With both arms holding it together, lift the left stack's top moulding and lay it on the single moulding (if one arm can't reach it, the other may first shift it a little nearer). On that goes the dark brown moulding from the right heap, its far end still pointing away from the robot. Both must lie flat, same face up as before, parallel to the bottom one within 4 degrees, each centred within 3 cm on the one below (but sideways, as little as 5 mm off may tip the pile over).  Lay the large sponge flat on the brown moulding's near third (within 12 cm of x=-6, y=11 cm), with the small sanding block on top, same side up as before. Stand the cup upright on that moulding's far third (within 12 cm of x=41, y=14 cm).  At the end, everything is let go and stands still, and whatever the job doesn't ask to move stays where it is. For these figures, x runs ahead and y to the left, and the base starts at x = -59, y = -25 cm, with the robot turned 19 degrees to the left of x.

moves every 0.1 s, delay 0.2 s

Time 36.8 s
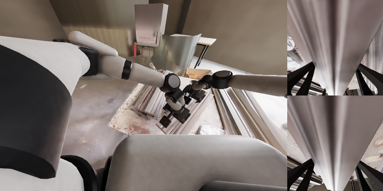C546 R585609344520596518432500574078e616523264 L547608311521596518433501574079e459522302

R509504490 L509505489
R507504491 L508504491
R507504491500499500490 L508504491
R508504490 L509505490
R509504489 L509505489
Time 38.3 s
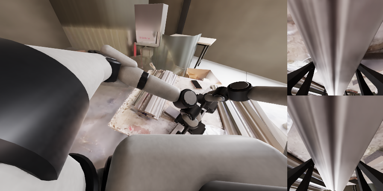C546 R598615329520596518432501573078e618517252 L561614295520596517432501573078e471529305

R499514501 L499514502
R499512500 L499512501
R501511501 L499511502
R500508501 L499508502
R500505501 L499505502
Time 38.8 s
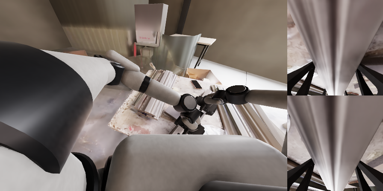C546 R598620329520596518431500573078e618518253 L562619295520596518432501573078e473532306

R501502501500500500514 L499504502501499500514
R501502501500500500512 L499503502501499500512
R501503501500500500511 L499503502501499501510
R501503501 L497503500
R500502500 L498503499
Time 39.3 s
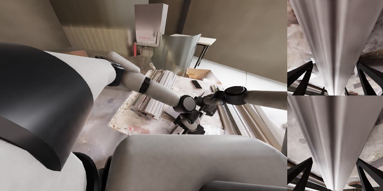C546 R598621329519596518431500573088e618519253 L562620296521596519431500573088e473533306

L498502499
hold
hold
hold
R500494500 L500494500
